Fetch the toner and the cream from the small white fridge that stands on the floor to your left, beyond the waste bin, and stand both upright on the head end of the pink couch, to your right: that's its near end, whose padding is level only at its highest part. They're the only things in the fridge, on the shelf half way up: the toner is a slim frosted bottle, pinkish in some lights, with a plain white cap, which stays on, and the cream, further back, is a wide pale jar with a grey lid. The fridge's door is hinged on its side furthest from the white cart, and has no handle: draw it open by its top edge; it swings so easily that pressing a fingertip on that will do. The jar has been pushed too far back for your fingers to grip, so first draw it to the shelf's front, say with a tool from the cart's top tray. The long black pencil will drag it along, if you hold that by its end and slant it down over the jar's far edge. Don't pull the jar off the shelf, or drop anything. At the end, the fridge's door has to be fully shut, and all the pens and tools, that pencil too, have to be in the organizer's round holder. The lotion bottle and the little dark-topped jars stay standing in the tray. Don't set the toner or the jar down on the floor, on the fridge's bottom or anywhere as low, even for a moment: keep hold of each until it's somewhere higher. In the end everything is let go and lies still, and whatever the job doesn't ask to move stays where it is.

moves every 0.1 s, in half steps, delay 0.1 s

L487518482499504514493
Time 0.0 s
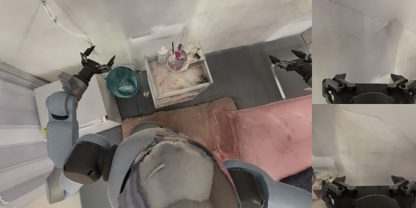C581 R639664342482557580597499523103e641622192 L446666346543526586589499455104e406674194

L476538461498508529493
L461566435495512551481e454392427
L451582417493514564485e459370415
L448594403491516569476
L445594403491518569483
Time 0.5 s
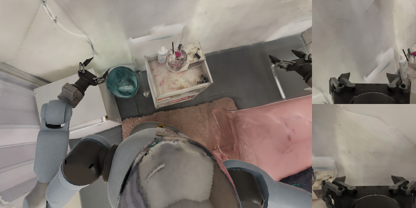C581 R639664342482557580597499523103e641622192 L437680333536544582579532448084e400655182

L447594402491518569476
L445592403492516571483
L447592402493518568476
L451592401492520567483
L450598404490522568477
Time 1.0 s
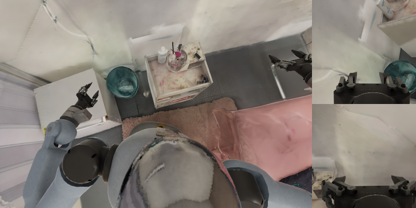C581 R639664342482557580597499523103e641622192 L420702309512565575534569436050e403629167

L454600407489528566484
L451606408487536562483
L452612410484540562490
L450618411481546564487
L454620414479550565491
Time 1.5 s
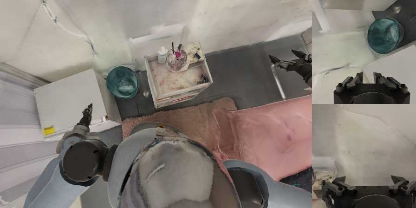C581 R639664342482557580597499523103e641622192 L408727288492572569469564430024e400616168

L450620416478552563488
L450620416478552563491
L448618419480552562491
L450620420480552562495
L451614442486536545492e511580503
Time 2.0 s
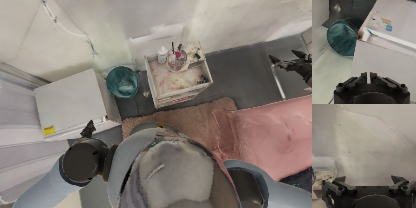C581 R639664342482557580597499523103e641622192 L398755269481575563413518453006e388622180

L456608463491520526500e528586489
L464586481495508512500
L471568493498502505500
L486536499
L495514498
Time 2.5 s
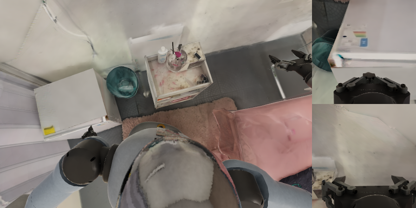C581 R639664342482557580597499523103e641622192 L390776263477575562406500465000e391638181

hold
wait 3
L497514502
L495526503
L490534503
L489536501
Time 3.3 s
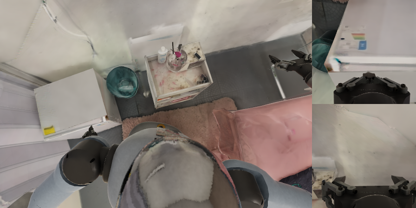C581 R639664342482557580597499523103e641622192 L389780264477575563406500465000e392642181

L489532501e519530494
L491530500e523528492
L493520499
L494510501
L500506500
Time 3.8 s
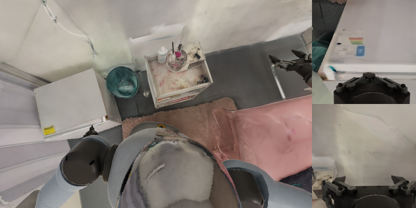C581 R639664342482557580597499523103e641622192 L388787264477574563406500465000e396648181

L498508501
L498510501
L500512500e514512492
L503514489e516508488
L506512478495502498500
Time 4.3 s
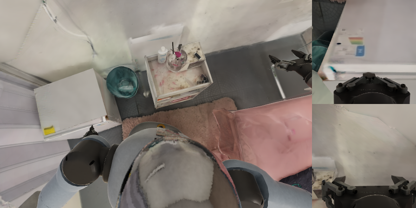C581 R639664342482557580597499523103e641622192 L388788263477574563406500465000e397649180

L510502465
L513500446495504498500
L519502427494506497500
L514500423495506498500e517476470
L512502415493506499500e524476466
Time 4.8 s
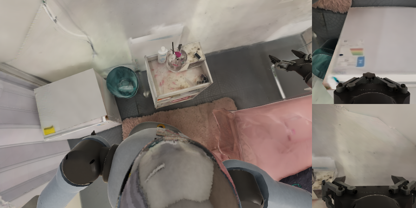C581 R639664342482557580597499523103e641622192 L391789253480576561405500469000e398646177

L506500414495504498500
L498498419496506500500
L497502414493506499500
L496502415493506499500e524480473
L493500414493506499500e529482470
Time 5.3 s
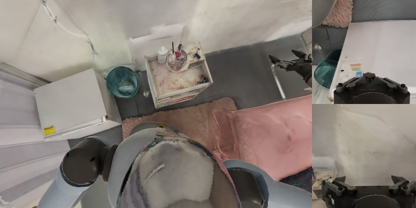C581 R639664342482557580597499523103e641622192 L393789233485579559403500474000e402641171

L486500414494504501500
L481498417494504501500
L480500415493506499500
L479500413493506499500e529494479
L475500420496504500500e539502476
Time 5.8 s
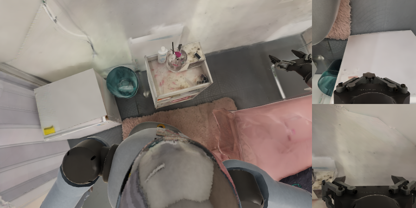C581 R639664342482557580597499523103e641622192 L391788214489582557402500480000e406638167

L471500424498502501500
L470500439499504503500
L474502450
L482502464498502501500e532512487
L485500474e535512485
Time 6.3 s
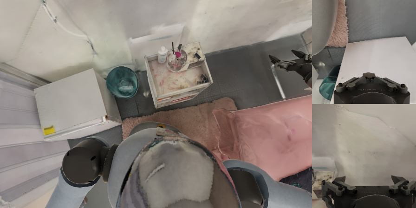C581 R639664342482557580597499523103e641622192 L386789199491582556401500484000e412638163

L488492486
L491486496
L499474498
L499466498e516470484
L497464499e520470482
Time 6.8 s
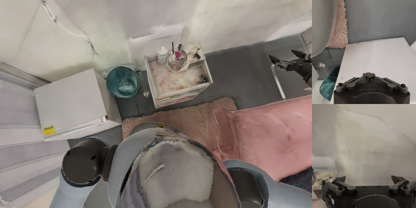C581 R639664342482557580597499523103e641622192 L385785197491583556401500484000e416637161

L498466501
L498480501
L498492501
hold
hold
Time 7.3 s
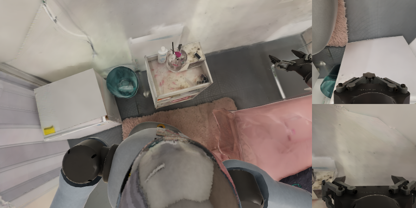C581 R639664342482557580597499523103e641622192 L385780197490582556401500484000e418632158

hold
L500500528503498501500
L502500556503496501500
L505498603505492502500
L508496631508492502500
L511496650510492501500
L510496655512490500500
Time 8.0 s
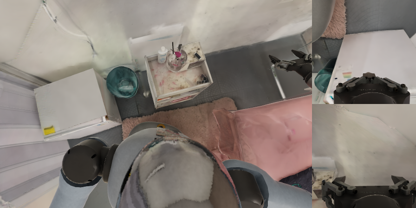C581 R639664342482557580597499523103e641622192 L385781215485581557403498477000e417633159

L510494660512490500500
L510496655510490501500e468538529
L510496653510490501500e464544534
L515498648509492500500
L511508613507494501500
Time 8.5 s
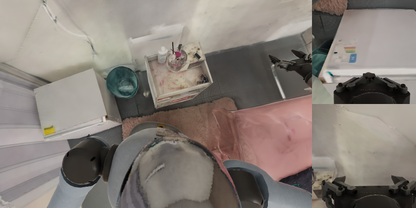C581 R639664342482557580597499523103e641622192 L386781251478577560405499468000e412642165

L505516587507496501500
L501532546
L494538526
L493528508
L497514502
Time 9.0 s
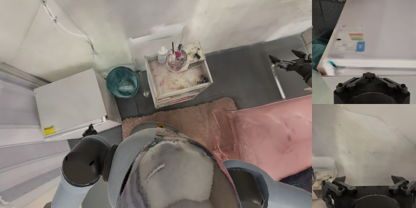C581 R639664342482557580597499523103e641622192 L386786267477575562406500465000e412654170

L500510500
L502512499
L502514496e492504507
L505516493e492502507
L506516490
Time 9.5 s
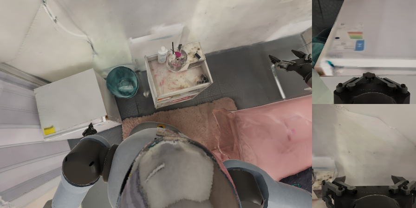C581 R639664342482557580597499523103e641622192 L386786269476573564406500465000e411655172

L507514487
L507514487
L507514487
L507514487
L507514487
L507514487
L507514487
L507514487
L507514487
L507514487
L507514487
L507514487
L509514479495500498500
L512514473495500498500
L516516459492502498500
L521516447492504498500
L524514436492504498500
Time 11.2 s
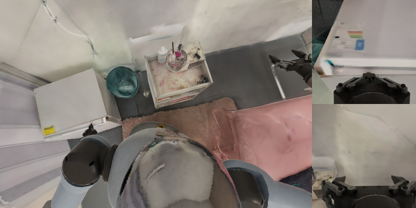C581 R639664342482557580597499523103e641622192 L386786267477573564406500466000e411654171

L525516426491504496500
L520516434491504496500
L517516445492504498500
L512516461493502499500
L509516472495500498500
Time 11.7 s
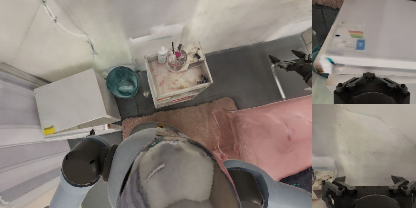C581 R639664342482557580597499523103e641622192 L389786257479575563405500469000e412650168

L508516477495500498500
L508516477495500498500
L509516479494500497500
L509516479494500497500
L509516479495500498500
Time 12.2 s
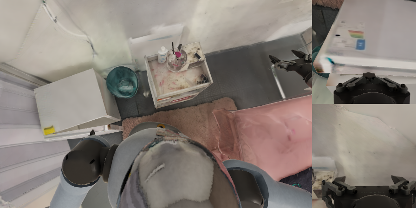C581 R639664342482557580597499523103e641622192 L389786257479575563405500469000e412650168

L509516479495500498500
L509516479495500498500e495498503
L509516479494500497500e493498504
L509516479492500498500
L508516477493500499500
L508516477495500498500
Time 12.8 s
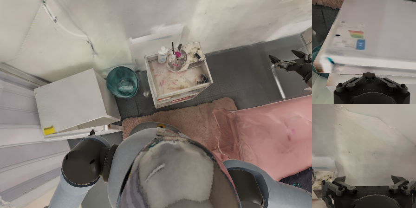C581 R639664342482557580597499523103e641622192 L389786257479575563405500469000e411649169

L508516477494500497500
L509516479494500497500
L509516479495500498500
L508516477495500498500
L508516477495500498500
L509516479492500498500
L509516479492500498500
L509516479495500498500
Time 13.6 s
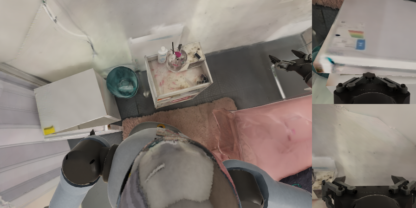C581 R639664342482557580597499523103e641622192 L389786257479575563405500469000e411649168

L508516477495500498500
L508516477495500498500
L507516480494500497500
L507516480494500497500
L510514469492502498500
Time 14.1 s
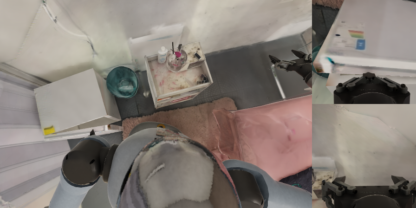C581 R639664342482557580597499523103e641622192 L389786257479575563405500468000e411649168

L513514458492502498500
L515512441492504498500
L516512431492504498500
L516512418492506498500
L514512414490506499500
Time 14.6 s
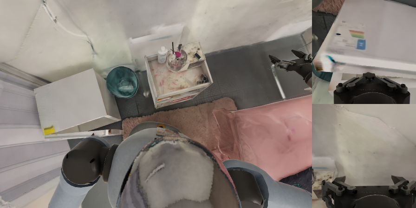C581 R639664342482557580597499523103e641622192 L391787249481576562404500471000e411646167

L511512409489506497500
L509512410489506497500
L505512407490504499500
L502512407490504499500
L498512407491506496500
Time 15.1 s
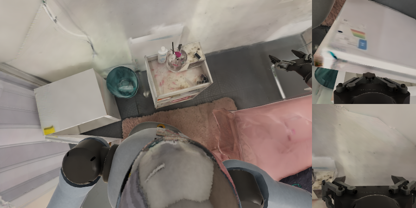C581 R639664342482557580597499523103e641622192 L392787231484579560403499475000e412640164

L496510408489506497500
L493510410490506499500
L491510411492506498500
L489510416493504499500
L489510419493504499500e524506489
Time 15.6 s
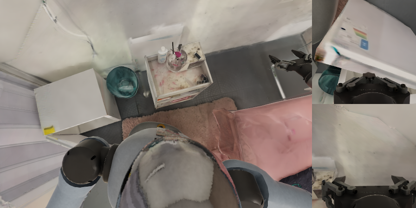C581 R639664342482557580597499523103e641622192 L389787214488581558402500481000e412637163

L489510432495504498500e526510490
L491510443
L496510461
L499510470497502499500
L504502482
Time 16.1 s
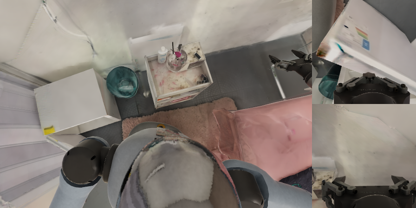C581 R639664342482557580597499523103e641622192 L385787202489581557401499483000e416638161

L507496489e519496489
L509482492e521482484
L502470496
L498466501
L501468502
